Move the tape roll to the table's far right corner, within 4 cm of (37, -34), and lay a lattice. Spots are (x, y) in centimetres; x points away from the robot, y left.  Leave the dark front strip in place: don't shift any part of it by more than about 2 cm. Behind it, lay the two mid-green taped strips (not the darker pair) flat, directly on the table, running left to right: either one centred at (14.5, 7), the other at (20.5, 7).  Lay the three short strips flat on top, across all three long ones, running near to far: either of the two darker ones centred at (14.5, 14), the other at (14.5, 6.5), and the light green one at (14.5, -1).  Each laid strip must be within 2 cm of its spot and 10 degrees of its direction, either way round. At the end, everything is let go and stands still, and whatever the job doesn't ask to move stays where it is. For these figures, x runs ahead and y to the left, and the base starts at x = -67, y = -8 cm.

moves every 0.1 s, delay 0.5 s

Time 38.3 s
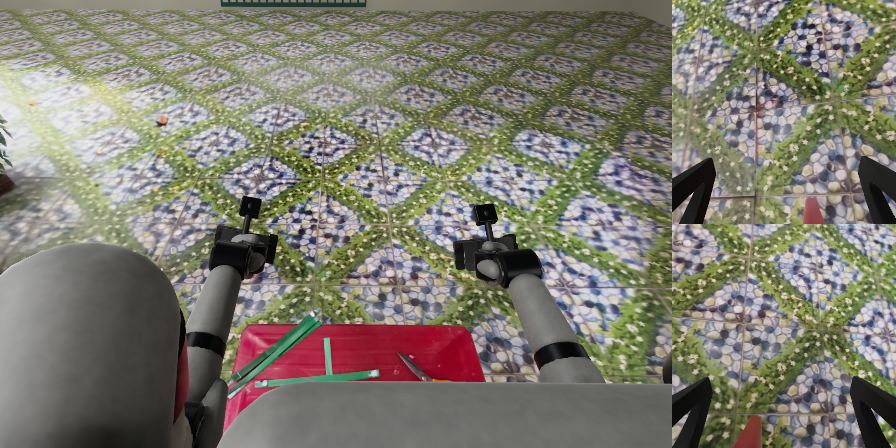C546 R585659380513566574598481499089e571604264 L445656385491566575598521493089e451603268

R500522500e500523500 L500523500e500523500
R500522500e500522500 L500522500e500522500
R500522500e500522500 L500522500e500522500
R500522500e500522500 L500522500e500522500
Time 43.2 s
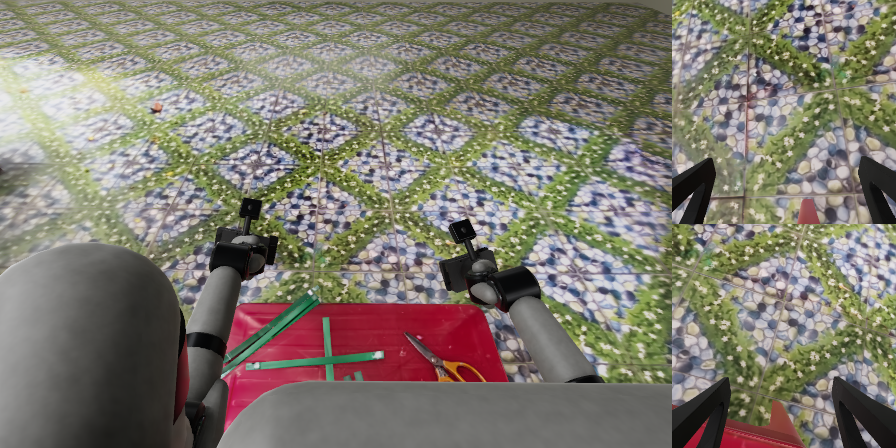C546 R573664365493570571595483526065e584607250 L451660383491566574598521494089e457606266

R478504479497490499500
R470504474496488500500
R483505481496492499500
R485504482497492498500
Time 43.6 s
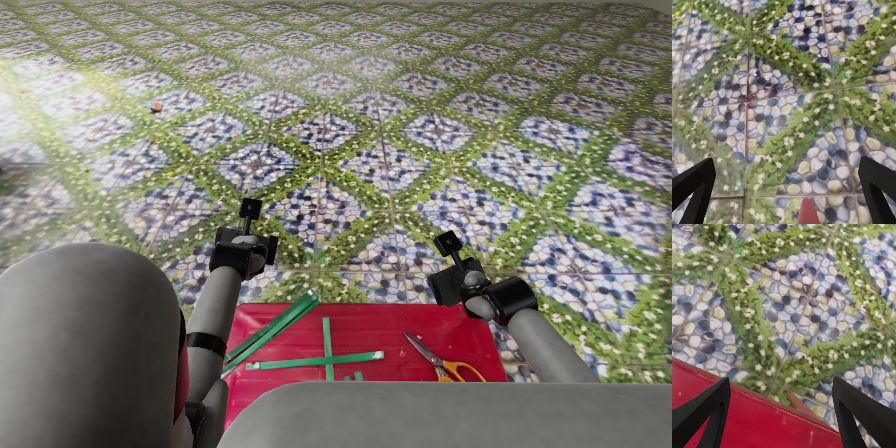C546 R563665358483573566591486539065e587606246 L451660383491566574598521494089e457606266

R478503479497490498500
R470503474496488499500
R484502484497493499500
R486502485498493499500
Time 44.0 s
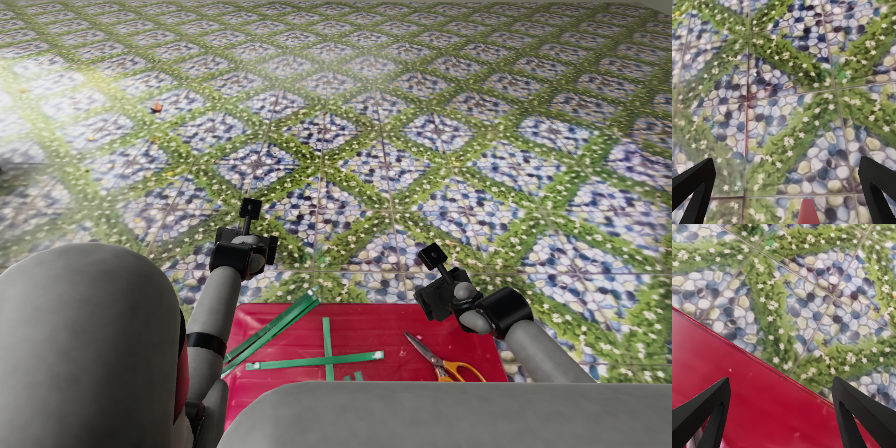C546 R554666350475576560585487551065e590605244 L451660383491566574598521494089e457606266

R480502481497490499500
R470503474496487499500
R484501485498492499500
R486500488498493498500
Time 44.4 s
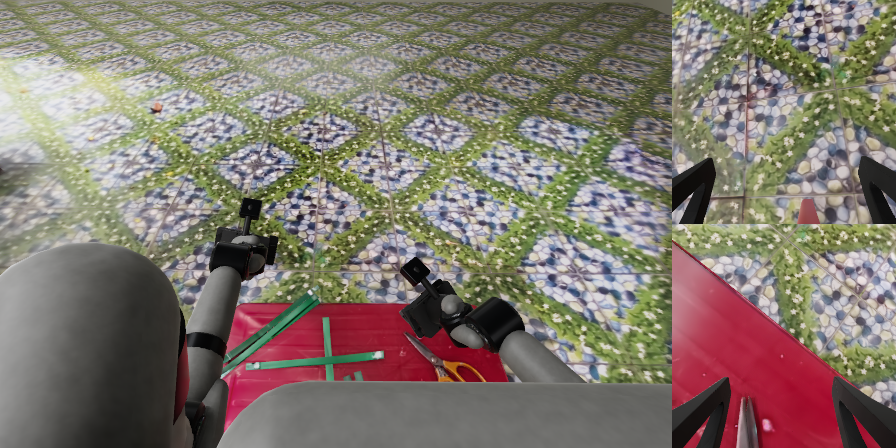C546 R544668342469579553578489562065e593603243 L451660383491566574598521494089e457606266

R480501483498491498500
R470502475496488499500
R484502484498492499500
R486501487498493498500
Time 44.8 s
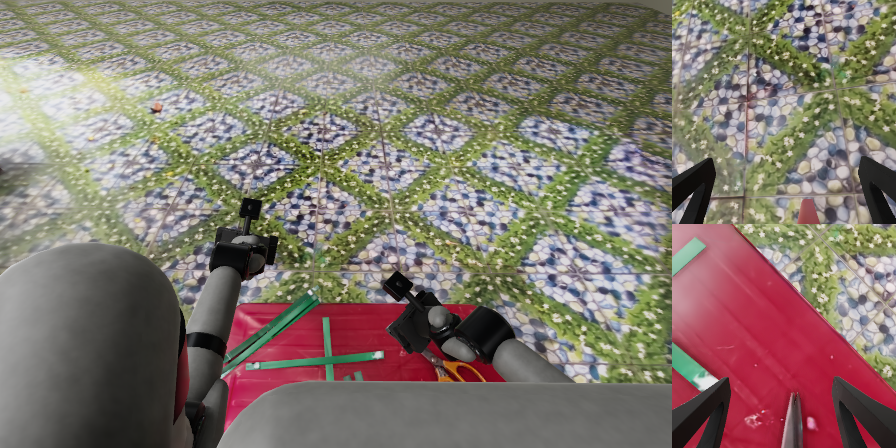C546 R535669334462581546569491572065e594602244 L451660383491566574598521494089e457606266

R482502483498491497500
R472504475496488498500
R484504485498493498500
R486503487498493498500
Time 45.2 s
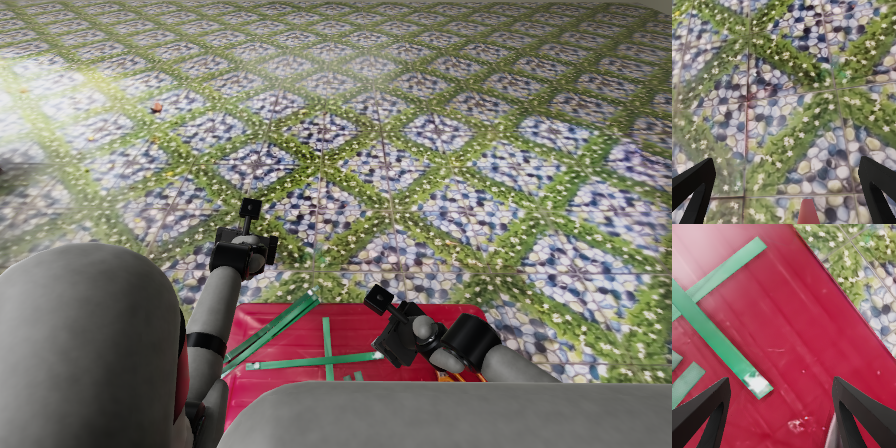C546 R526670326458583537559494581065e595601246 L451660383491566574598521494089e457606266

R481503484498491497500
R472504476496489498500
R483503487498493498500
R485503488499493498500
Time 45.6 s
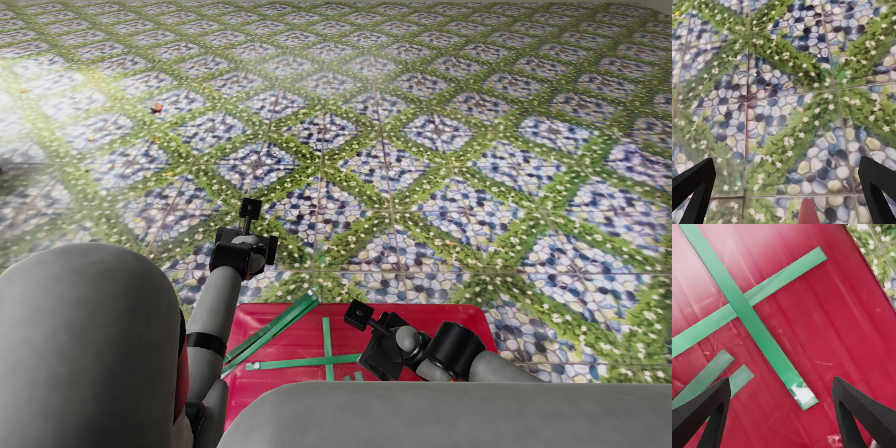C546 R517670318455585529547495588065e594600248 L451660383491566574598521494089e457606266

R481503484499491497500
R474503476497489497500
R482502486498493498500
R488502493499495498500
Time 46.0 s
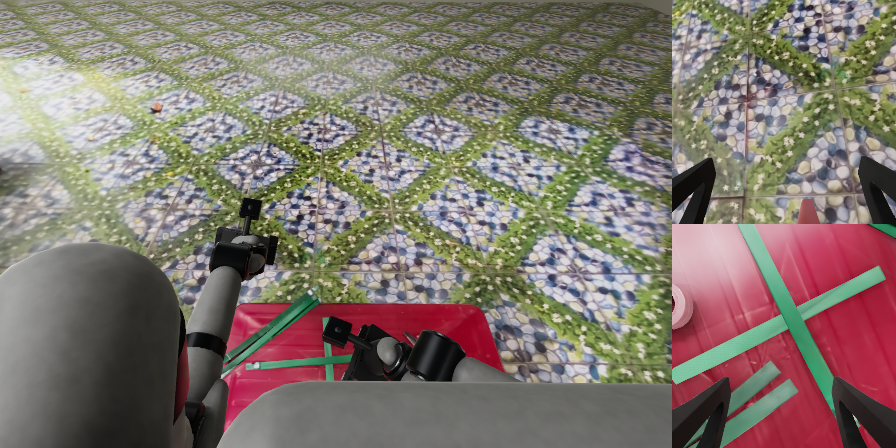C546 R508671311454586520536497593065e592600252 L451660383491566574598521494089e457606266

R490503493499495497500
R487503488498495498500
R489502491499496499500
R493502495499497498500
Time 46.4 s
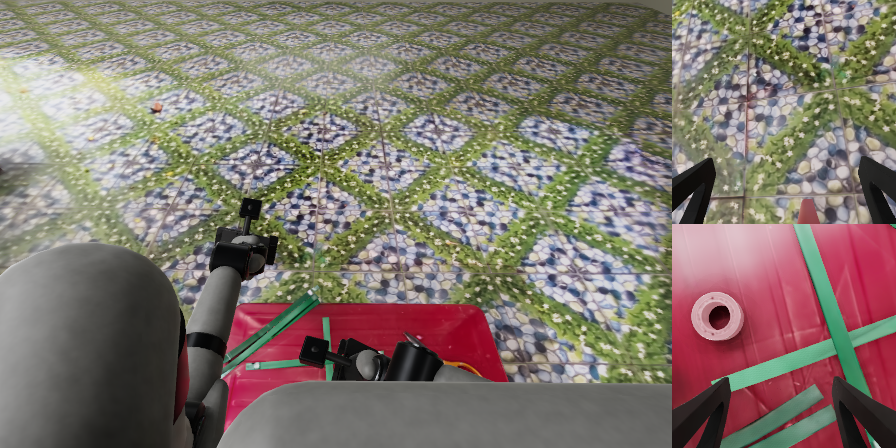C546 R499672303454588512524499597065e588601255 L451660383491566574598521494089e457606266

R495502495499497498500
R495501496
R496502495500498499500
R496502495499497499500
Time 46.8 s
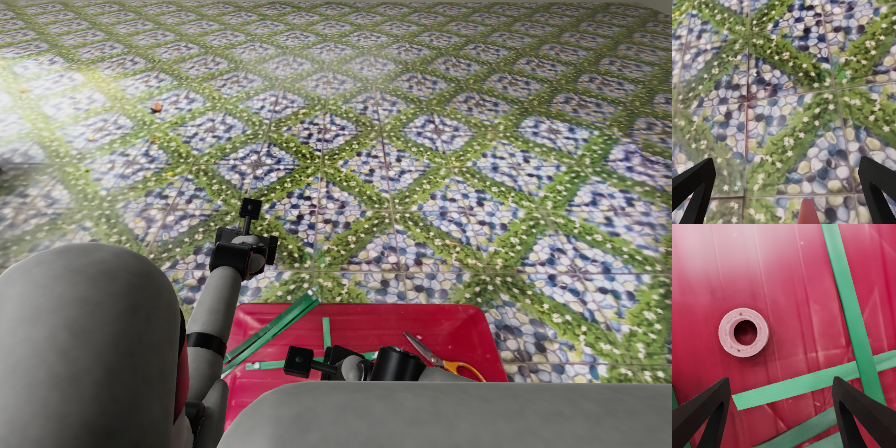C546 R495673300455589509517499598065e585601258 L451660383491566574598521494089e457606266

R496502495499497499500
R497501499
hold
R501502500
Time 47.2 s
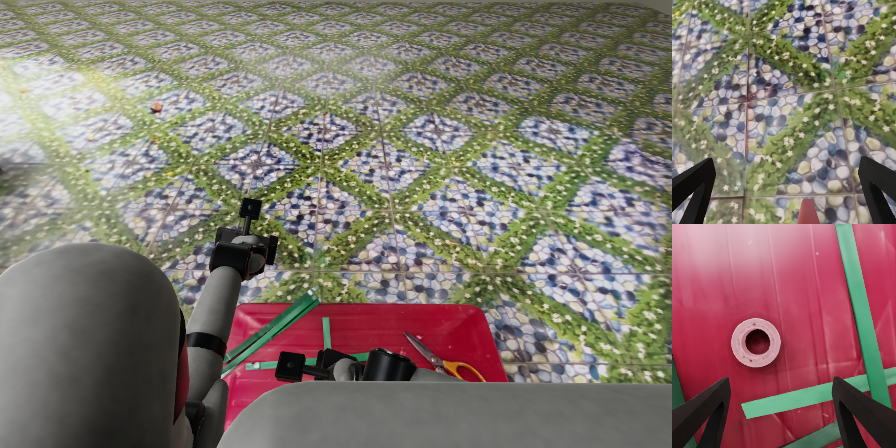C546 R492673298456589507514499599065e584601259 L451660383491566574598521494089e457606266

R501502500
R501502499
hold
R495510497
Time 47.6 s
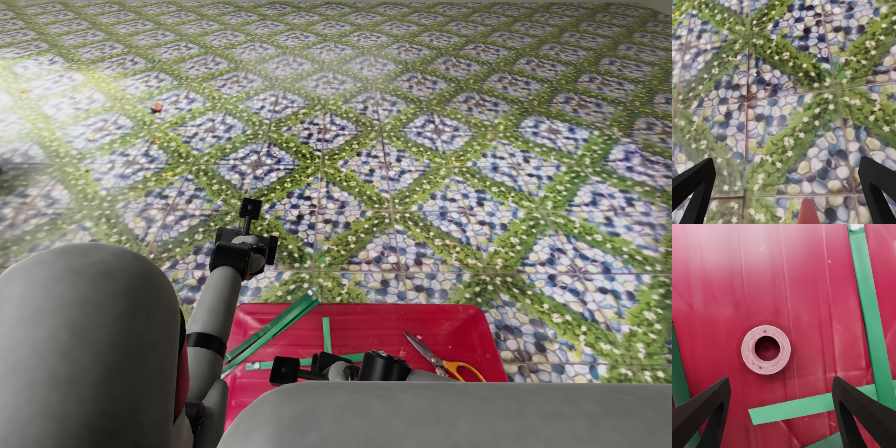C546 R491673297456590505512500599065e583602260 L451660383491566574598521494089e457606266

R490517496
R488518494
R488514495
R491510499
R493508501
R494507503
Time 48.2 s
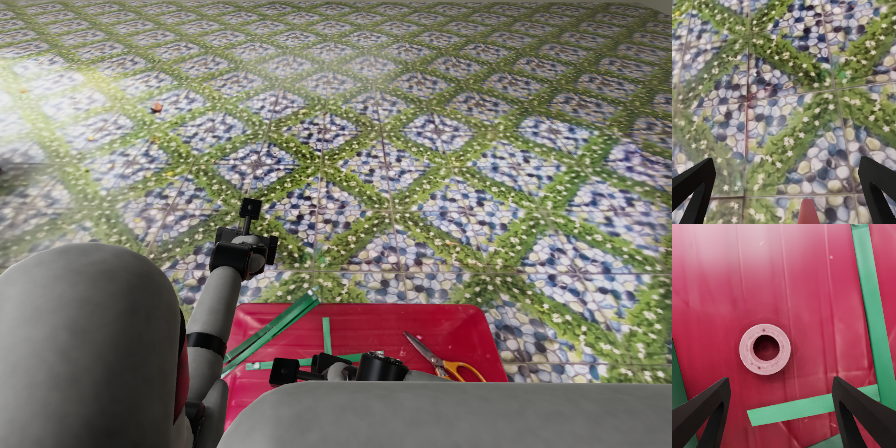C546 R490677296458591504511500599065e581602260 L451660383491566574598521494089e457606266

R495508502
R496508501
R496507502
R496507502
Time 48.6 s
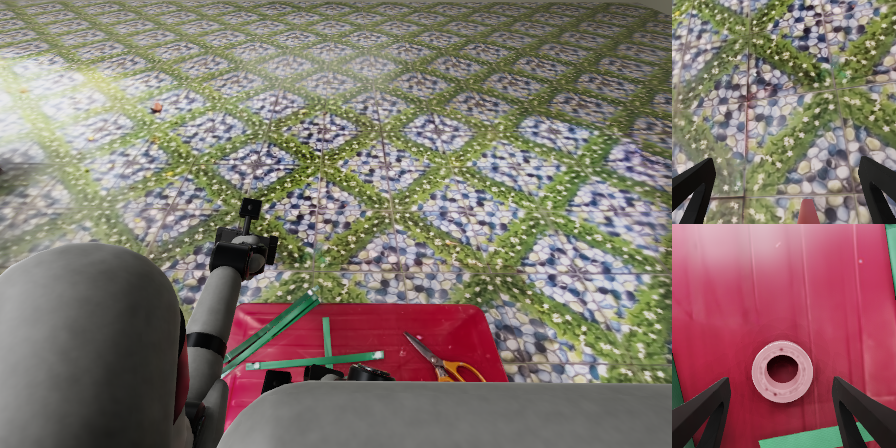C546 R487681294457590503511501599065e577604259 L451660383491566574598521494089e457606266

R496505503
R497503502
R498501502
R498500502
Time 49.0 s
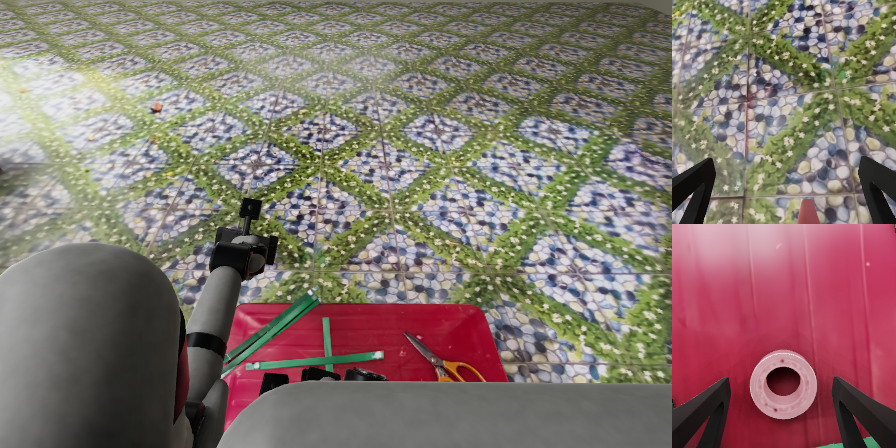C546 R486684294457590503511501599065e575605258 L451660383491566574598521494089e457606266

R499501502
R499500502
hold
hold
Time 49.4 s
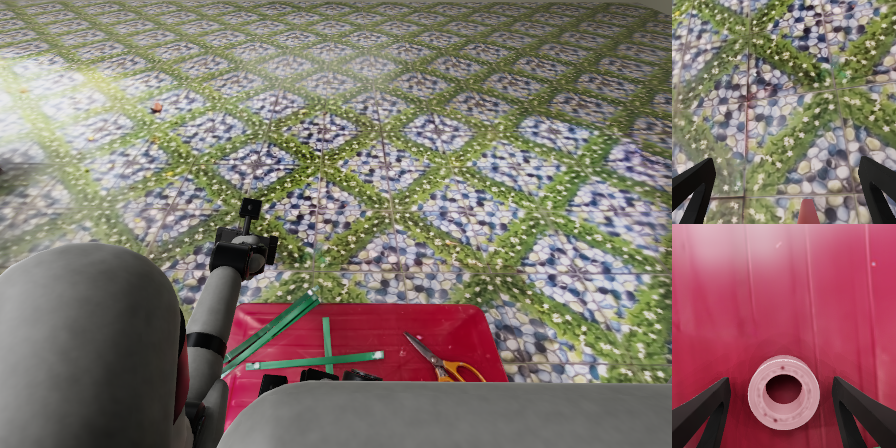C546 R485685294457590504511501599065e574605258 L451660383491566574598521494089e457606266

hold
hold
hold
hold
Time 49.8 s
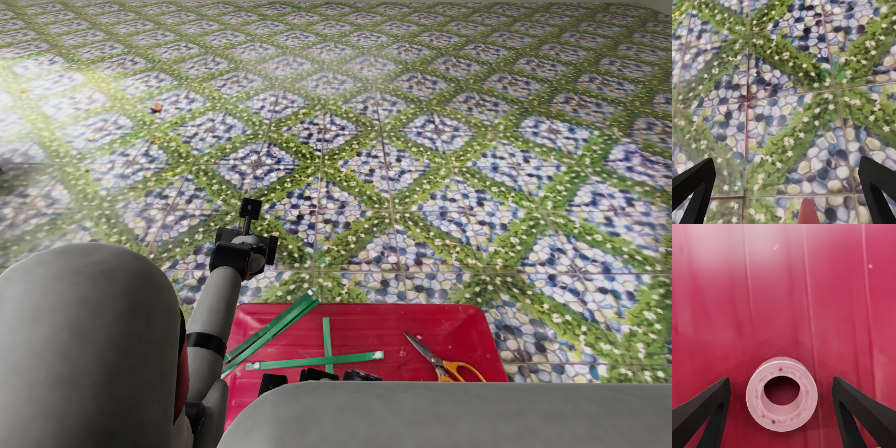C546 R485685295457590504511500599065e574605258 L451660383491566574598521494089e457606266

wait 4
R499501501500500500495
R499501501500500500495
R500502500500500500490
R500502500500500500490
R500502500500500500490
R501502500500500500490
R500502500500500500490
R500502500500500500490
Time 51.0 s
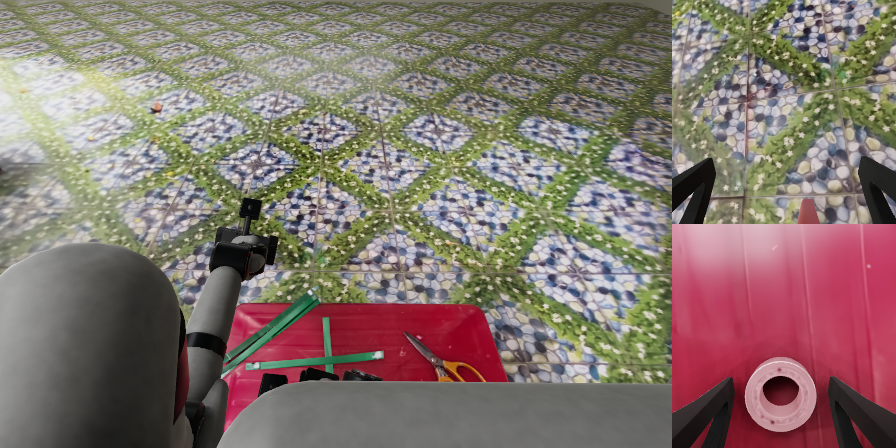C546 R485685295457590505511500599057e574605258 L451660383491566574598521494089e457606266

R500502499500500500490
R500501500500500500495
R500501500500500500495
R501498500500500499495
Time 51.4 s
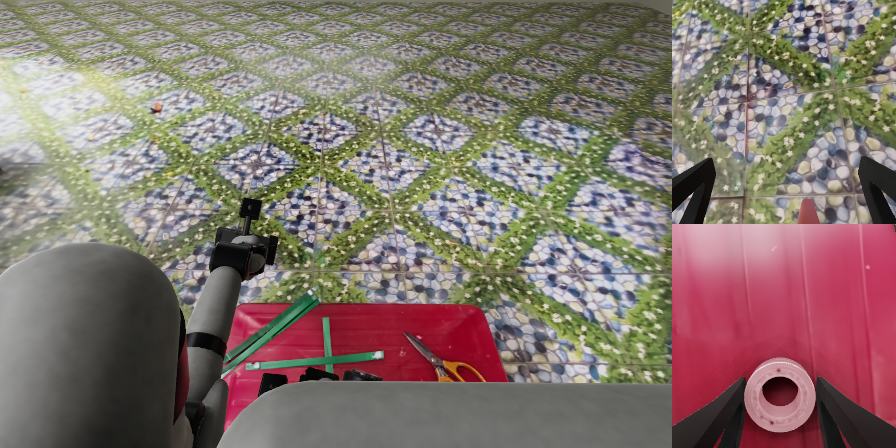C546 R485685295457590505511500599041e574605258 L451660383491566574598521494089e457606266

R501494500500500499505
R500487500
R500483499
R502482499
